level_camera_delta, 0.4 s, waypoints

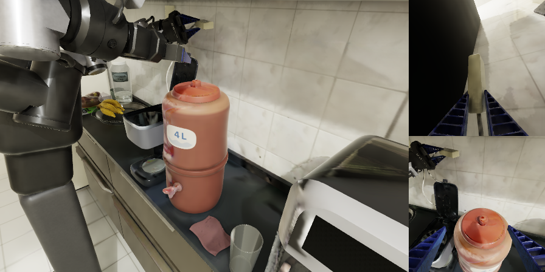R -77 99 541, 49 28 82, 86 -3 -51, 103. L -21 49 926, 81 -20 -55, 34 92 17, 25. Camera 589, 2 49 87, 100 -4 0

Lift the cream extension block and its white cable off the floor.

L501502503499499500475
